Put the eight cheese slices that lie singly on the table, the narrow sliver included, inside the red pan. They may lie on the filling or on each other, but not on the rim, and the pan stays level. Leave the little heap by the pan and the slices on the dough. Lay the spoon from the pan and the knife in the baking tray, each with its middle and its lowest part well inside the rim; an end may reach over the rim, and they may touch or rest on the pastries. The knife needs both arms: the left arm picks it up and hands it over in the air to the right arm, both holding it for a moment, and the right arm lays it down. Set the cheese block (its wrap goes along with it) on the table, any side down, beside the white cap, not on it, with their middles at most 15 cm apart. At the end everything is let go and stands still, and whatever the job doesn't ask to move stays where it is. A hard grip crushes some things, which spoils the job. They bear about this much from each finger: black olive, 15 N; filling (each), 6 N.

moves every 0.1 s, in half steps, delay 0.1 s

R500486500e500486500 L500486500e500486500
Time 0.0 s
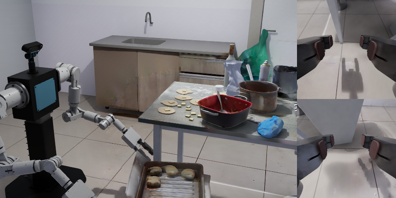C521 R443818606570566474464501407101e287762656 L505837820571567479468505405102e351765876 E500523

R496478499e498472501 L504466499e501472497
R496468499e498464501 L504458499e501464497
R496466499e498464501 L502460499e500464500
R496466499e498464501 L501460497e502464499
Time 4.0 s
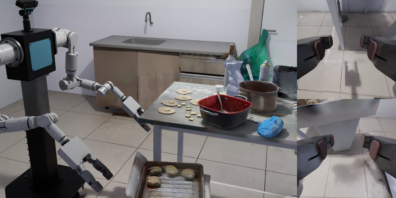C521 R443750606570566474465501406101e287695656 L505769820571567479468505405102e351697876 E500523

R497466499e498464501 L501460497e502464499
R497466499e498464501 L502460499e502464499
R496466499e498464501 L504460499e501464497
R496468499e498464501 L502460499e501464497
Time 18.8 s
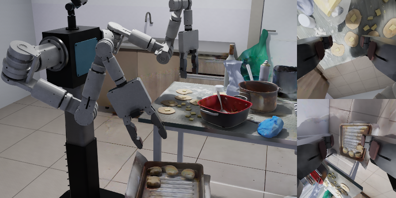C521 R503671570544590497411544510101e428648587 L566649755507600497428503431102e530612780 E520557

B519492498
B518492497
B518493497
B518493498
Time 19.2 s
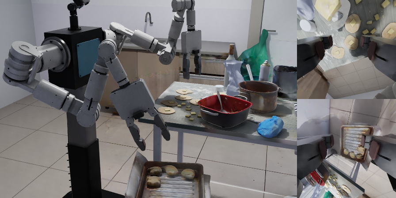C521 R506671566544590497411544510101e431648583 L570649751507600497427503431102e534612776 E520557

B518493498
B519493498
B519492498
B519492498
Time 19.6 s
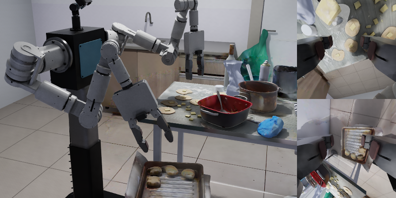C521 R509671562544590497411544510101e434648580 L574649747507600497427503432102e538612772 E520557

B519492498
B518493498
B518493498
B518493498
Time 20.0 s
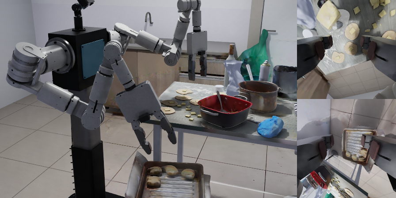C521 R513671558544590497411544510101e437648576 L578649743507600497427503432102e542612768 E520557

B518493498
B518492497
B519492497
B514494498
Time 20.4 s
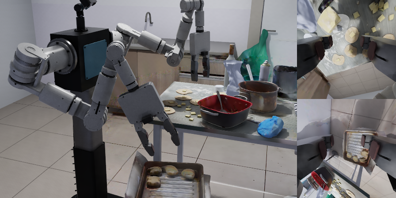C521 R516671554544590496411544511101e440648573 L581649739507600497427503432102e546612764 E520557

B509496499
B505498499
hold
hold
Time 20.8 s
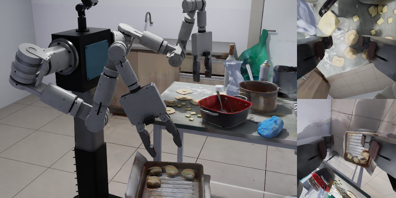C521 R517671552544590496411544511101e442648570 L584649736507600497426503432102e548612762 E520557

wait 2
L512504501502508500500
L522510504502514500500
L549526512502528498500
L572538515504542498500e503482578
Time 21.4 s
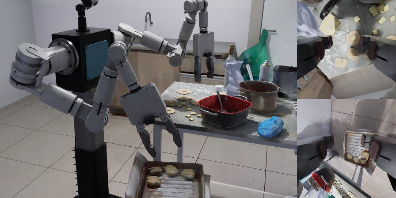C521 R517671552544590496411544511101e442648570 L588651736508600497421505439102e549611765 E520557

L587548526506550497500e503474576
L597552529506554497500
L591550526506550497500
L580544523506546497500
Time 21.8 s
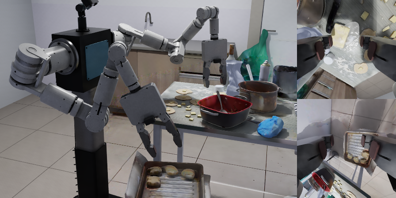C521 R517671552544590496411544511101e442648570 L606662740509600497403508475102e549607777 E520557

L556530515504532498500
L533518511502516500500
L514506503500508500500
Le501504490
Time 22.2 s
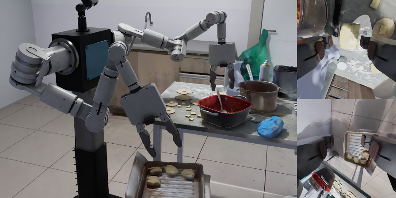C521 R517671551544590496411544511101e442648570 L617667742509600497400509496102e550603779 E520557

Le501506490
hold
hold
hold
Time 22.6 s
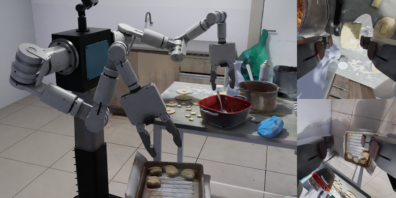C521 R517671551544590496411544511101e442648570 L618667743510599497401510496102e549604779 E520557

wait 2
L498510500500502500500
L494522499500506500500
L488538499502510500500
L486548499502510500500
L490548499500506500500
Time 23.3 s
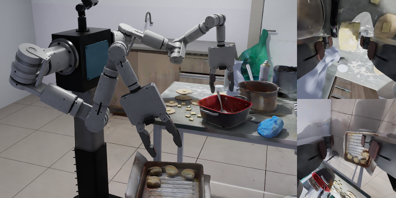C521 R517671551544590496411544511101e442648570 L616673742510599497400510501102e549608780 E520557

L496544500
L498536500e493528495
L498528500e495524492
L498516498
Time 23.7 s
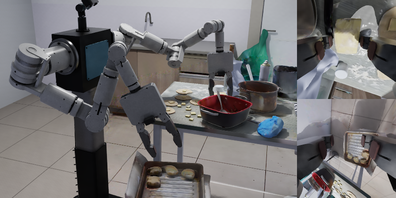C521 R517671551544590496411544511101e442648570 L615681743510599497401510503102e547615781 E520557

L500504500
L500500500500502500468
L500500500500502500468
hold
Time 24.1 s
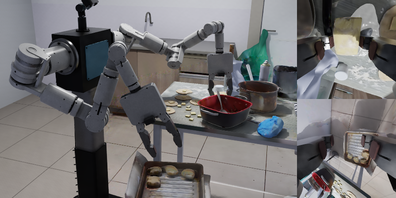C521 R517671551544590496411544511101e442648570 L615682743510599497401510504073e547616781 E520557

L500500500500500500517
hold
L500498500500500500513
hold
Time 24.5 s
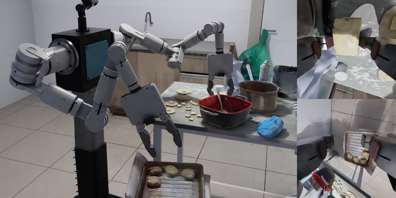C521 R517671551544590496411544511101e442648570 L615682743510599497401510504072e547616781 E520557

L500500500500500500512
hold
L500498500500500500510
hold
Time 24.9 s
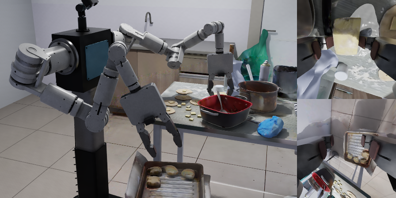C521 R517671551544590496411544511101e442648570 L615682743510599497401510504072e547616781 E520557

L500500500500500500507
L500500500500500500505
hold
L500500500500500500505
L500488500500500500505
L500474500500500500505
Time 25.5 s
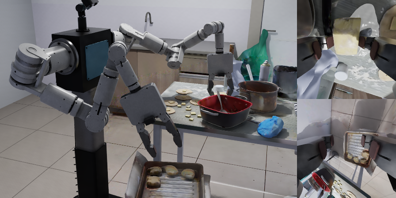C521 R517671551544590496411544511101e442648570 L615682743510599497401510504072e547616781 E520557

L500470500
L502470498
L502482498
L500492500
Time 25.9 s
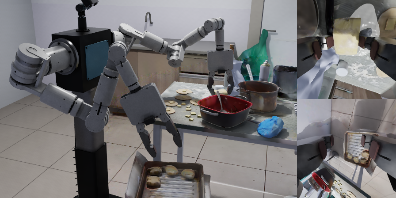C521 R517671551544590496411544511101e442648570 L615677743510599497401510504072e548613780 E520557

hold
hold
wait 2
L493496511
L484492522
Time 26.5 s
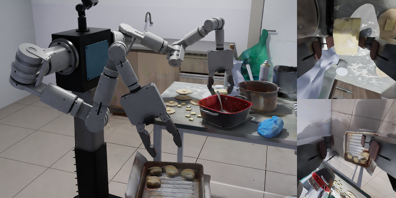C521 R517671551544590496411544511101e442648570 L615676742510599496401510504072e548613781 E520557

L464484548500496500500
L448480567
L444476580500496500500
L440476585500494500500
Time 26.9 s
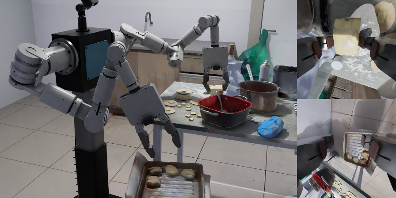C521 R516671551544590496411545512101e441648570 L607673751509599496401509503072e546616788 E520557

L451480593500494500500
L462484600500494500500
L483492606500492500500
L501498608500492500500
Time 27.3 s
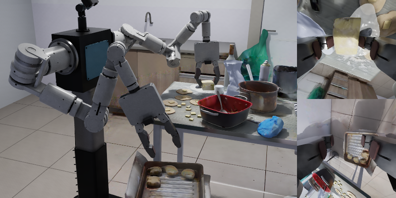C521 R516671551544590496411545512101e441648570 L597669770509600496400509499072e540618800 E520557

L517504609500490500500
L527508606500490500500
L525512588500492502500
L521516572500494502500
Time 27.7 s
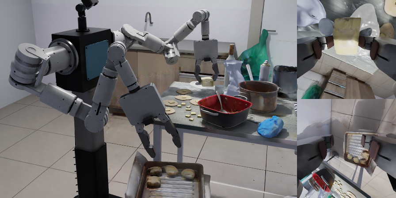C521 R517671551544590496411545512101e442648570 L601670792509600497401509493072e535616812 E520557

L516530543
L510544521500496500500
L505544508
L502540502
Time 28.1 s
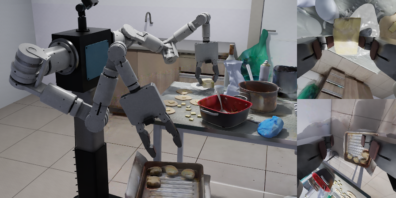C521 R517671551544590496411545511101e442648570 L603677801509600497401509490072e532617816 E520557

L500528500500500500533
L498520500500500500533
L500510502500500500510
hold
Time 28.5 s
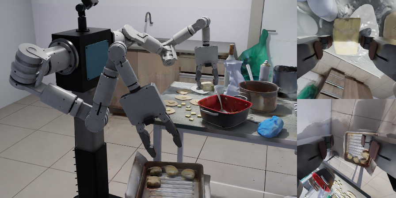C521 R517671551544590496411545511101e442648570 L604682801509600497401509490100e530620816 E520557

hold
hold
hold
hold
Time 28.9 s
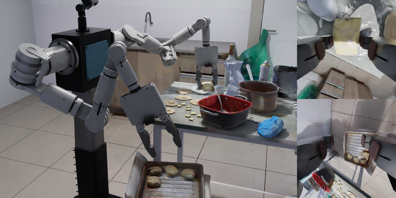C521 R517671551544590496411545511101e442648570 L604682801509600497401509490100e530620816 E520557

hold
hold
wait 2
L500482498
L500466498
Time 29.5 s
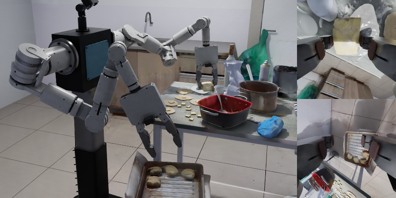C521 R517671551544590496411545511101e442648570 L604682801509600497401509490100e531619816 E520557

L505436485496494498500
L505412471494486497500
L513440426485462489485
L519478386477442486485
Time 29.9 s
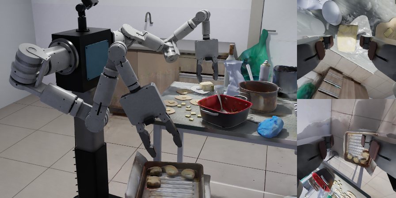C521 R517671551544590496411545511101e442648570 L604669797512599494403510479089e534616813 E520557

L516500370475438486491
L516500370477438486491
L512500386479448488494
L509500403481458488490
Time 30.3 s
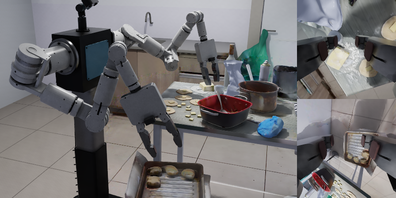C521 R518671551544590496411545511101e442648570 L608668772527595486424512436059e535629799 E520557

L509500421485464491505
L505502431487470493493e503546389
L508500439489472493495e503544323
L508498431487474493500
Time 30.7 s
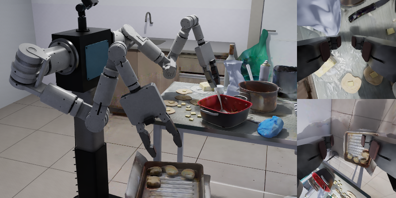C521 R518671551544590496411545511101e442648570 L610668758537592486446510416046e535639779 E520557

L511498423485472493500
L515498422485470493493
L520510416485472493484
L526522411487472495500
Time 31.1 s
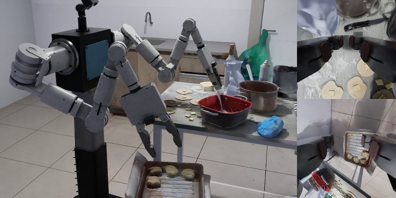C521 R517671551544590496411544511101e442648570 L614668743545588487466504406030e532644746 E520557

L510528439494486499491
L499526466498498500493
L497516488500500500505
L497506494
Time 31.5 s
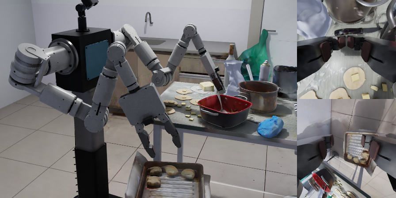C521 R516671551544590496411545512101e441648570 L617673731548587487474500403016e526647735 E520557

hold
hold
hold
hold
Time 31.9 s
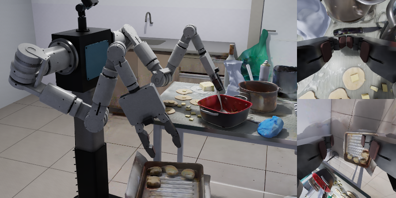C521 R516671551544590496411545512101e441648570 L617673731548587487474500404015e525648735 E520557

hold
hold
hold
hold
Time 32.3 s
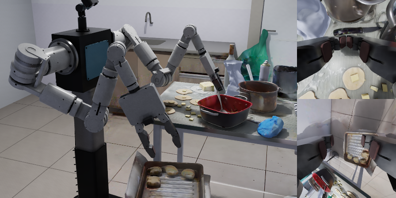C521 R516671551544590496411544512101e441648570 L617673731548587487474500404016e525648735 E520557

L516502500500500496500
L532504501497502494500
L562512502497504488500
L589514503494504482500
L581520504495502486500e487516509
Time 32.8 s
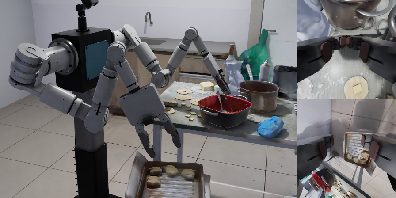C521 R516671551544590496411544512101e441648570 L627674730554583484472500404016e524650737 E520557

L571518503497502488500e488510503
L544526500497502492500
L522538500
L498534500500498502500
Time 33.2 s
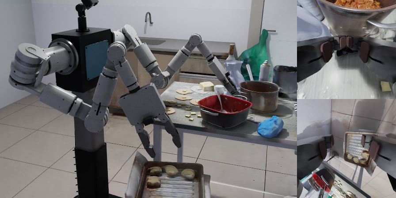C521 R517671551544590496411544512101e442648570 L640678731560578481470500404016e521654739 E520557

L478526500502496504500
L460514500503492506500
L446504499501490508500
L441500498501490508500
